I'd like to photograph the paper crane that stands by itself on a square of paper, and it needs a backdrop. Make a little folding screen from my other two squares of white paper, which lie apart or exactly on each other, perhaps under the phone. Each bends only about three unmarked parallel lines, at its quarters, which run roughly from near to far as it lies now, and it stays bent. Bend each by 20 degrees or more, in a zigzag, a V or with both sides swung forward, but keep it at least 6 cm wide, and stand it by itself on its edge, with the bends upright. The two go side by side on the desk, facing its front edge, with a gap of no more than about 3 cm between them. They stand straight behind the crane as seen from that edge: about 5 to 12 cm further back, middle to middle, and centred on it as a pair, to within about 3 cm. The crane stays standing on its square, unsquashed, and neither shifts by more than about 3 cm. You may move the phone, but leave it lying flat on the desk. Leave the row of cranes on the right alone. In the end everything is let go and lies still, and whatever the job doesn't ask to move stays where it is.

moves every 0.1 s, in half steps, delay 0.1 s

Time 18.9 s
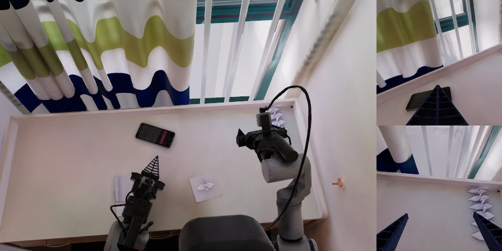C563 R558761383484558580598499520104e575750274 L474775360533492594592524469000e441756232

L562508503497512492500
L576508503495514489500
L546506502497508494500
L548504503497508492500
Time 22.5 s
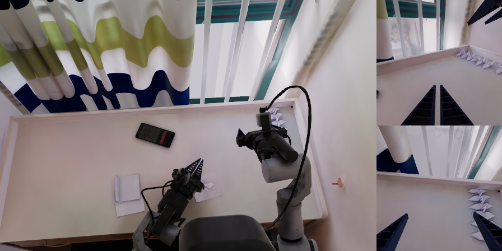C563 R558761383484558580598499520104e575750274 L509783358549511587587494452014e444757241

L430508482471484508500
L430510480471484508510
L430508482471482508510
L430510480469482508506
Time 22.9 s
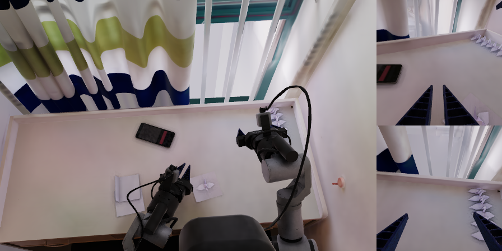C563 R558761383484558580598499520104e575750274 L495786354537534586593490464024e440756235

L430506482471484508500
L430506482471484508511e470494514
L430508484470484510510e466492524
L432504484472484510506
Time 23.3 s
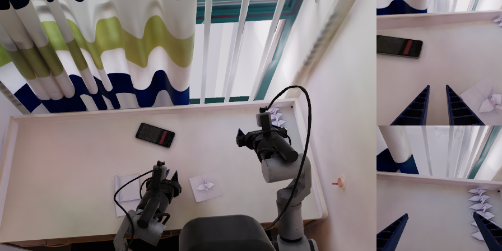C563 R558761383484558580598499520104e575750274 L483789351526553581596488476031e438755235

L432506484471484508500
L432506484471484508511
L429506486470484510510
L432506484470484510506e477488547
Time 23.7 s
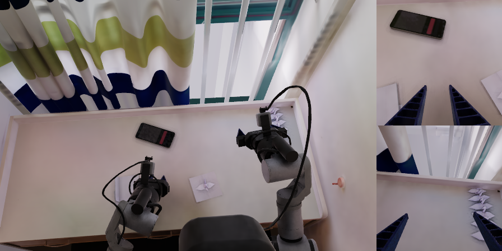C563 R558761383484558580598499520104e575750274 L468792346513574567599491491043e434754243

L430506484470482510500e477486549
L454504494483490506500
L462504495485492504511
L455508488481490507511
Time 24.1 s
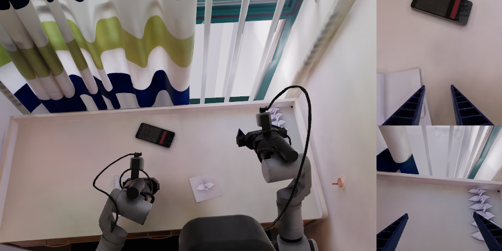C563 R558761383484558580598499520104e575750274 L459794343504584554600495500048e431752251

L453504491483488508506
L472502496492492503500
L476502497492494503500
L475504492490494503500
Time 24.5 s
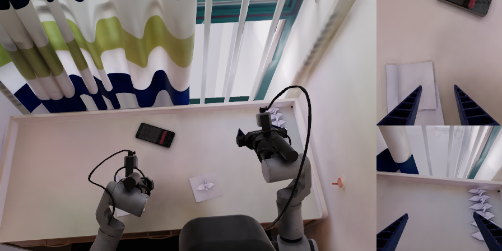C563 R558761383484558580598499520104e575750274 L453795341499589546600498506054e430751255

L472502496492494503500
L477502495492494503500e480486515
L480502497494496503500e478486515
L482502497495498503500
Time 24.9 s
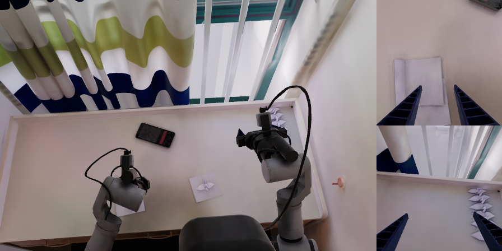C563 R558761383484558580598499520104e575750274 L449795340496591542600500509054e429750257

L485502494494496503500
L484502496494496503500
L486500498
L488500498e481488507
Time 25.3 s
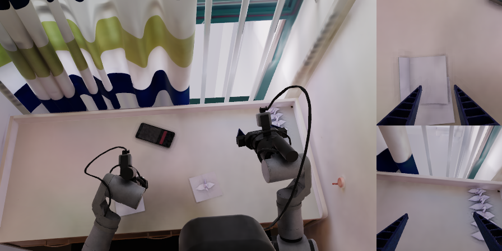C563 R558761383484558580598499520104e575750274 L447795340494592538599502511054e427748259

L492500499e483490506
L496498501
hold
hold
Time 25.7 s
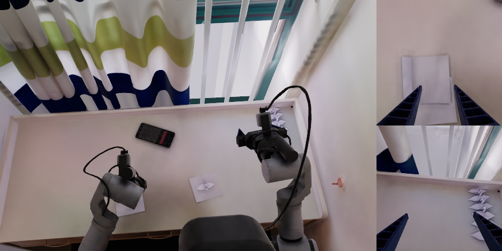C563 R558761383484558580598499520104e575750274 L446795339494592538599502511054e425747259

L498514500498498500500
L498526500
L500534498
L501534494
L501524494
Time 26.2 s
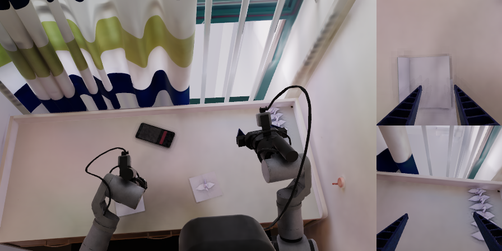C563 R558761383484558580598499520104e575750274 L446800340494593537599502512054e426748259

L499520496e490496497
L498518498e490496497
L496518497
L498516498500498502500
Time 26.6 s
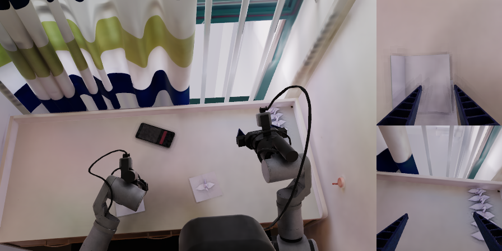C563 R558761383484558580598499520104e575750274 L446804339494593537599502512054e425748258

L499512496
L501510496
L498512498
L498510498
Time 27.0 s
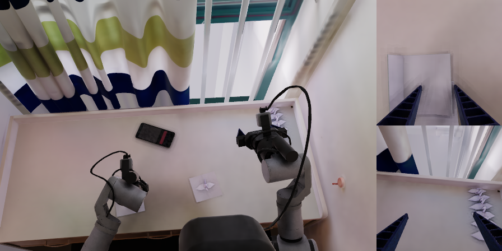C563 R558761383484558580598499520104e575750274 L446806339493593537599503512054e425748257

L497508495498500500495
L495508493498500498495
L495508493498498498491
L495508491498498500493e488494498
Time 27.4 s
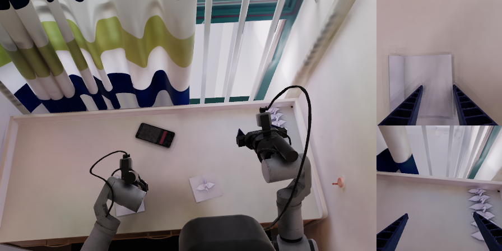C563 R558761383484558580598499520104e575750274 L446806340494592538599502512048e425748257

L497508492e488494500
L497508492
L497508492
L495508491
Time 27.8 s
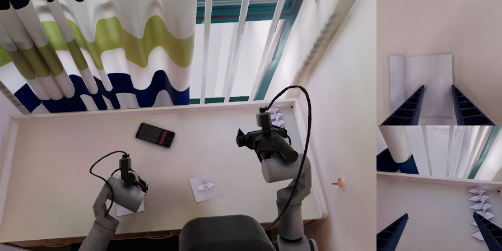C563 R558761383484558580598499520104e575750274 L446806340494592538599501512046e423747257

L495508491
L495508491
L495508491
L495508491
L495508491
L495508491
L495508491
L495508491
L495508491
L493508491496500499495
L491506491496500497508
L489506490499498490500
L487504490501498482500
L483504490500498474500
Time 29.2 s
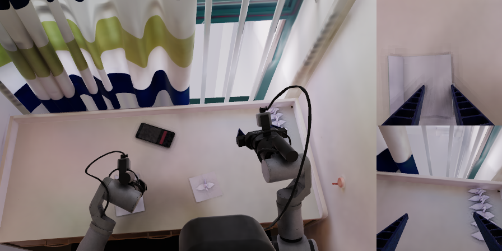C563 R558761383484558580598499520104e575750274 L446805340502592539599493512044e421747255

L481504489500498470500
L479504489500498468500
L477506489500496468495
L477508489500496472495
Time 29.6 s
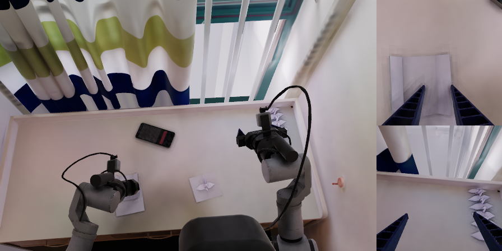C563 R558761383484558580598499520104e575750274 L445804340522588541595472510043e418745250

L477508489500496474495
L483496492494498497514
L489482494491498521515
L494470503488504529511
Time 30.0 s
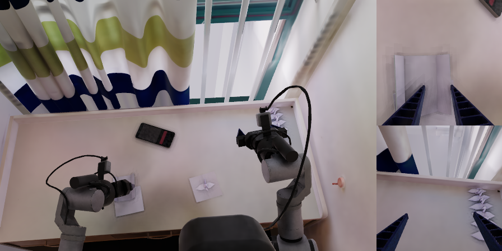C563 R558761383484558580598499520104e575750274 L442803339527588540593466513052e415744250

L488462512486506526500
L473472518487504522500
L470486514485502518500
L466494511486502516500
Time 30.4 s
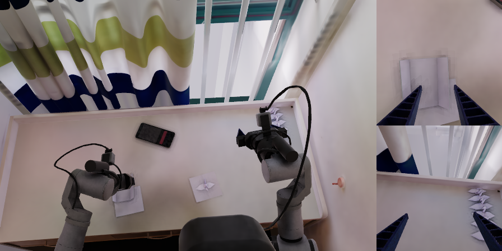C563 R558761383484558580598499520104e575750274 L439797341514595529597482513054e415740261

L468492514488502516500
L457502516483500520495
L455508520481500520495
L459508518482500516500e502462557
